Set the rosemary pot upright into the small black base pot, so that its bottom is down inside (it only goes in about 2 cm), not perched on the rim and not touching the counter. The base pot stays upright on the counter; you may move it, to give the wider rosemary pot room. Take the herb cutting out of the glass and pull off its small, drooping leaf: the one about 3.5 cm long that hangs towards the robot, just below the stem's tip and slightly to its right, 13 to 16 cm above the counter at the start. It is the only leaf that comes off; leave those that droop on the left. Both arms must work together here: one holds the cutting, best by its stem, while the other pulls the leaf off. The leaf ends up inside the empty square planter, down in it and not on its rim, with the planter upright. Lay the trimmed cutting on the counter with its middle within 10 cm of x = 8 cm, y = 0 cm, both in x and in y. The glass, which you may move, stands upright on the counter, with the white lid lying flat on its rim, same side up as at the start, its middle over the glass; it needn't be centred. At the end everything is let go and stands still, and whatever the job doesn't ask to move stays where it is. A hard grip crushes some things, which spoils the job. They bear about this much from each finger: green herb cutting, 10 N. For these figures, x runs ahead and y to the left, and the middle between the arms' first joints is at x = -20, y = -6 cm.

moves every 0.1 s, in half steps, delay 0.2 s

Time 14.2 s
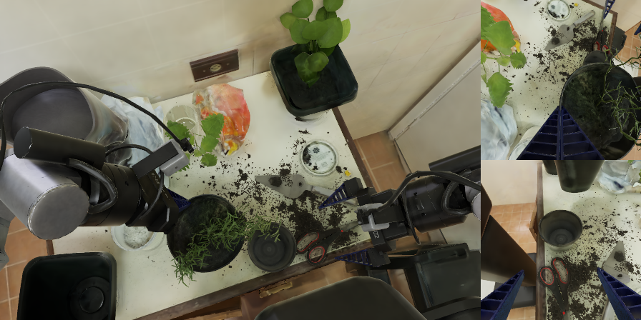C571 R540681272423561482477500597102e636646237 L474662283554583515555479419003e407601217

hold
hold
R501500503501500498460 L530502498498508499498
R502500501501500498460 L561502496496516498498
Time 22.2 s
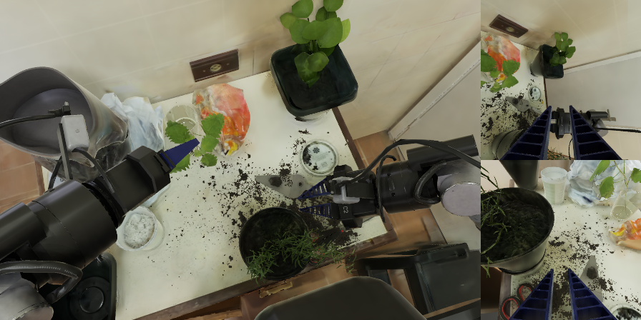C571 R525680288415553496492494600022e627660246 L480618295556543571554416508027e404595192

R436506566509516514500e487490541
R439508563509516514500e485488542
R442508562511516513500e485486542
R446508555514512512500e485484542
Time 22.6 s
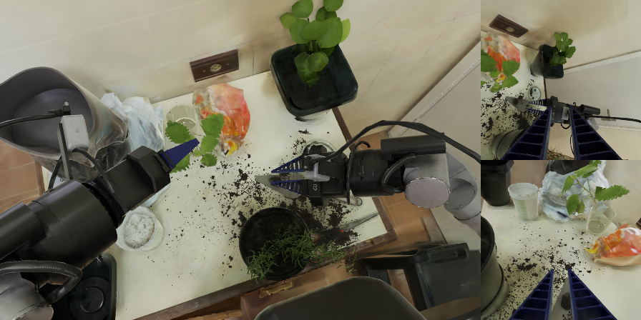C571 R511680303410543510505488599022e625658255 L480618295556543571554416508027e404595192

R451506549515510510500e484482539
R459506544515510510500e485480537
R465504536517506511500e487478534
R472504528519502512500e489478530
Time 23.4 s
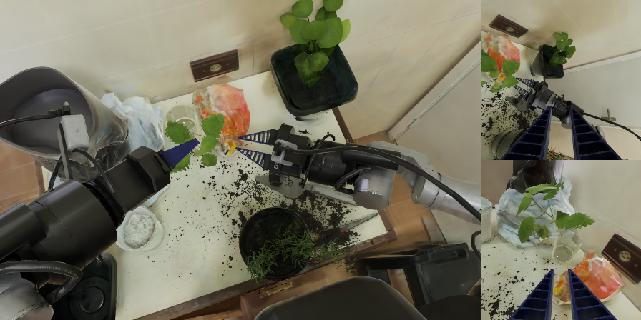C571 R494679320406519529522467592022e619651269 L480618295556543571554416508027e404595192

R495498497513494509500e492478519
R499500497511496506500e494480515
R500502496507496504500e497486510
R502500496507496504500e497490505
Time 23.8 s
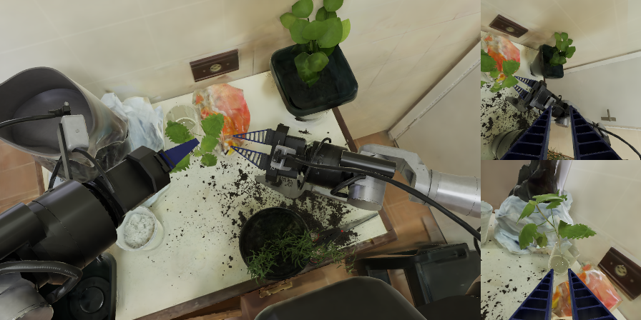C571 R492677320404509527521459589022e617647273 L480618295556543571554416508027e404595192

R503504499e498494504
R504504502e500496500
R504502502
R504502502
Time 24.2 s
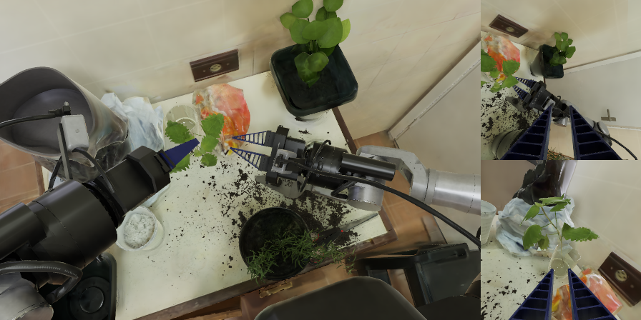C571 R491677319403506525520456588022e616645274 L480618295556543571554416508027e404595192

R504502502
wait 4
R489502508e491510504
R456504524499502502500e464530517
R417506533e431548531
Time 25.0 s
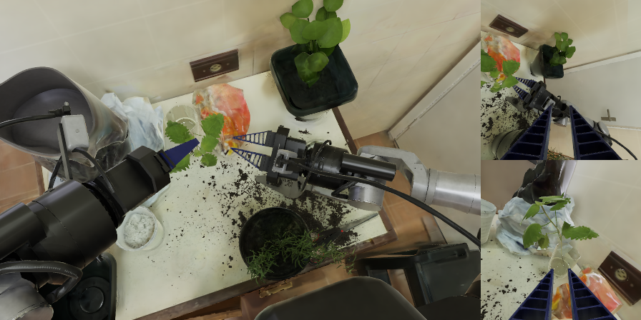C571 R492678320404506526521456587022e615646274 L480618295556543571554416508027e404595192

R395504531e412550537
R398502521499498502500e412540533
R427500509e437524521
R470502502e473508508
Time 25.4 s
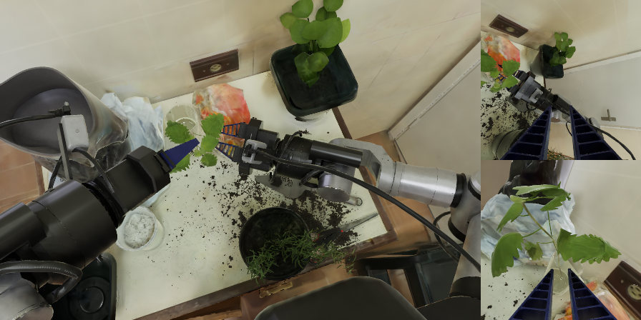C571 R472679326404505526522457588022e603654280 L480618295556543571554416508027e404595192

R492504498
R497504496
R497502496
R497502496
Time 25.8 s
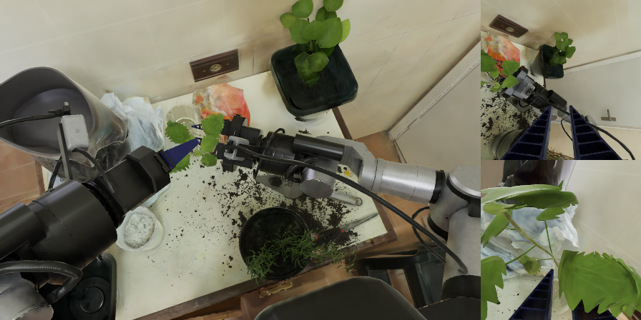C571 R469679327404505526522457588022e597656282 L480618295556543571554416508027e404595192

R497502496
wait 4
R500500500499498502483e498486508
R500500500499498502483e498486508
R503500504501500498493
hold
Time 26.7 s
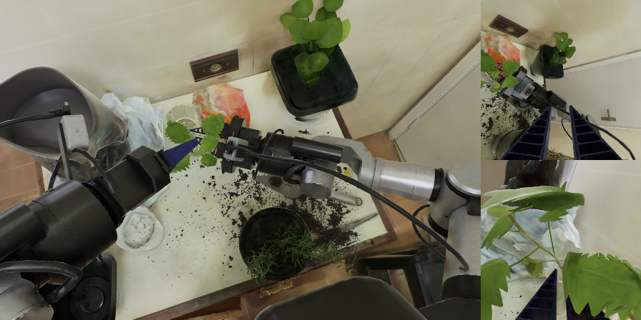C571 R468679326403505525521458588007e596656282 L480618295556543571554416508027e404595192

hold
hold
R496468491496500500500
R502458496496502500500
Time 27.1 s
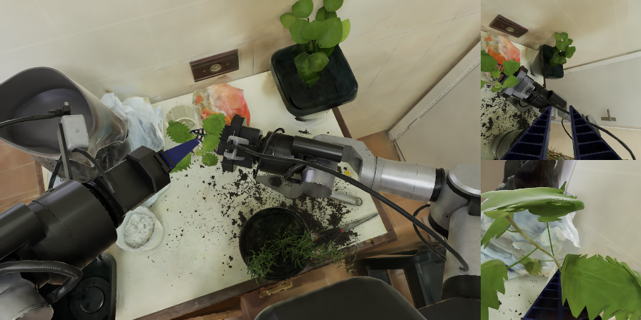C571 R468679326403505525521458588002e597657281 L480618295556543571554416508027e404595192

R508422498491506504500
R511406497487506502500e488552467
R511380497487508507500
R511406497485508503500
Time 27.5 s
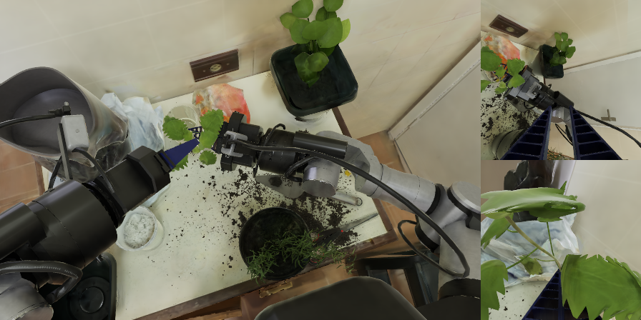C571 R469670324404508526521463590002e596665276 L480618295556543571554416508027e404595192

R508426493482506504500
R512454495476506503500
R515474497470508505500
R515486497469508506500
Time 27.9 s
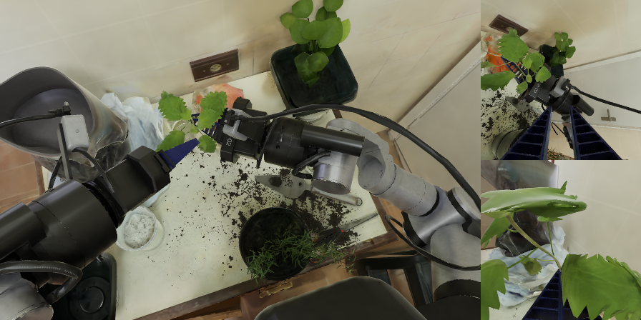C571 R471653323405510529526477594002e594667276 L480618295556543571554416508027e404595192

R516490495469508504500
R518492496467508503500
R515488497468508505500
R515488497468508505500
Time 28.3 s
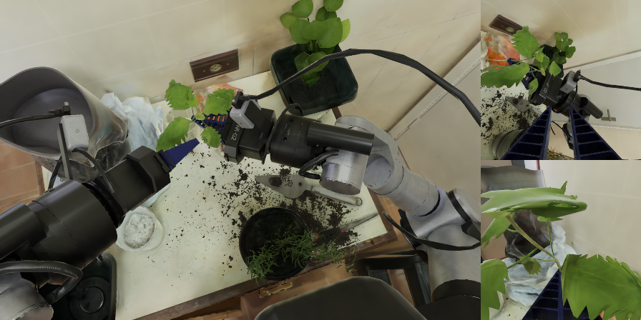C571 R474651322406515531532501595002e593667276 L480618295556543571554416508027e404595192

R515488497469508504500
R517486498469508504500
R515486497469508506500
R511490501482504504500
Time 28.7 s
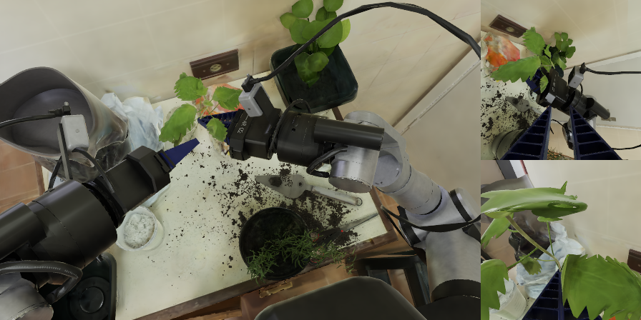C571 R477650320407521532536525590002e592667276 L480618295556543571554416508027e404595192

R509494500485504503500e506490506
R512494502480506503500
R512494499481506501500
R511492501481506501500
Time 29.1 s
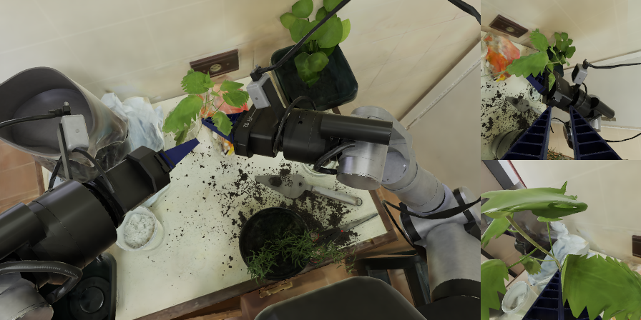C571 R479649319408523531538541583002e593666277 L480618295556543571554416508027e404595192

R511492501481506501500
R512492502481506501500
R510494503487504502500
R506494506
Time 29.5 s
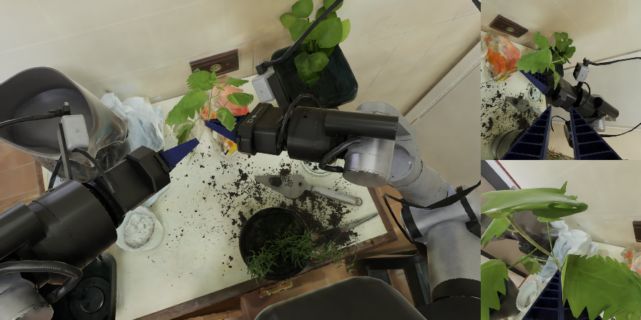C571 R481648318409528529540555574002e593665278 L480618295556543571554416508027e404595192

R503498506
R503500506
R504500505
R504498505
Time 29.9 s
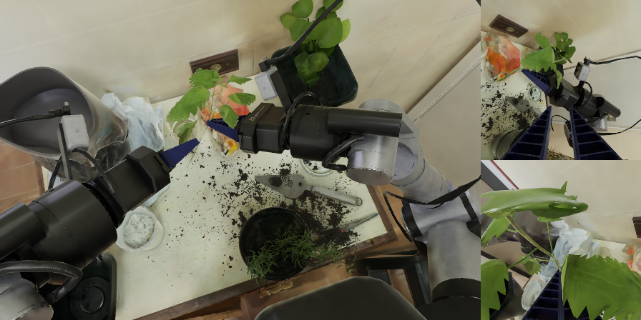C571 R481647318408527529540556572002e593664278 L480618295556543571554416508027e404595192

R503498504
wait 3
L507506513500498500500e504494514
L522520543498496499500e511482547
L546540572e524470583
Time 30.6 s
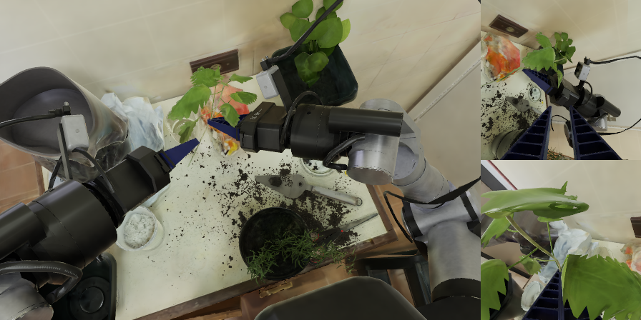C571 R482647318409527530541556572002e593664278 L480618296556543571554416508027e405594194

L560552579499498502500e537466597
L563554565498500504500e542470588
L547538534498504504500e531480557
L518516514e514492521
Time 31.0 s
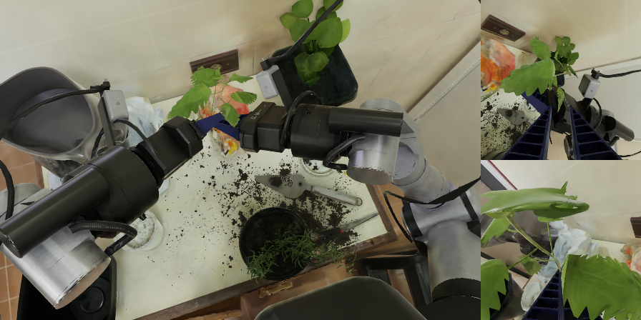C571 R482647319409527530541556572002e593664278 L490626310554543572554416510027e410589207

L503502504
hold
hold
hold
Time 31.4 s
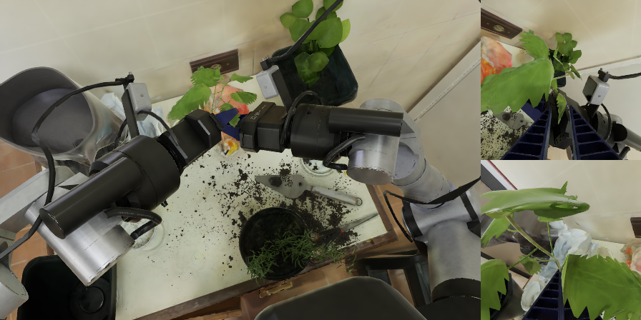C571 R482647319409527530541556572002e593664278 L494629313554544571555417509027e413587213

L503502499500500500479
L502502501500500500479
L501502498500502500490
hold
hold
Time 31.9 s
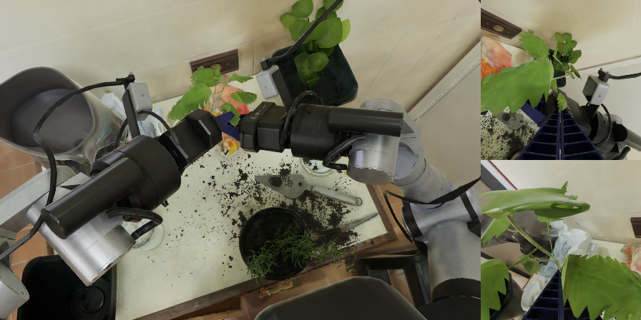C571 R482647318409527530541556572002e593664278 L494629313555544571555417509003e413587213

hold
hold
L503486495
L508472489
